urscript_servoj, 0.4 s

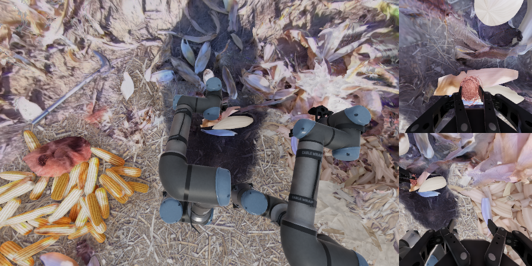R joints -114 -81 -106 -91 97 -15, 311 -458 253, -8 16 -98, -17 -98 -14, 87. L joints -102 -115 -97 -69 78 -24, 506 -90 57, -23 -17 -96, 24 -96 11, 44. Camera 214 93 1144, 17 -6 -98, -8 -100 4
servoj([-1.9889, -1.4140, -1.8488, -1.5899, 1.6847, -0.2600]) # right
rq_move(2) # right
servoj([-1.7838, -2.0002, -1.6989, -1.2079, 1.3599, -0.4240]) # left
rq_move(127) # left

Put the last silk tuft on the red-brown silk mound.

rq_move(1) # right
servoj([-1.7844, -1.9581, -1.6662, -1.2821, 1.3600, -0.4247]) # left
rq_move(241) # left
